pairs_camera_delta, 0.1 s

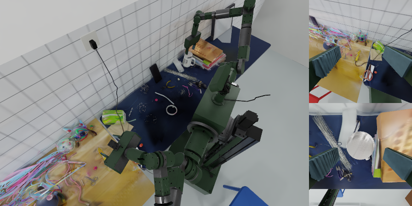R 315 -465 1448, 0 53 85, 72 -59 36, 86. L -199 190 728, -66 2 75, 47 -77 44, 86. Camera 1162, 0 -53 -85

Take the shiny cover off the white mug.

R: position x=+0 y=+0 z=+2 rotation rx=+0.0 ry=-0.2 rz=-0.2
